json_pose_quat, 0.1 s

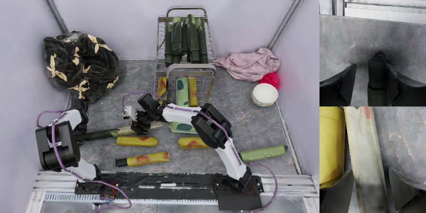R 279 146 20, -6 72 -69, 100 5 -4, 58. L 218 437 20, -11 55 -83, 99 9 -8, 50. Camera -158 12 962, 51 2 -86, 0 -100 -2
{"right": {"position": [0.279, 0.146, 0.020], "rotation": [0.295, -0.640, -0.660, -0.258], "gripper": 0.058}, "left": {"position": [0.218, 0.437, 0.020], "rotation": [0.238, -0.653, -0.699, -0.168], "gripper": 0.050}}

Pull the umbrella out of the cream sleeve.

{"right": {"position": [0.275, 0.146, 0.068], "rotation": [0.312, -0.620, -0.665, -0.275]}, "left": {"position": [0.234, 0.427, 0.024], "rotation": [0.164, -0.658, -0.719, -0.151]}}
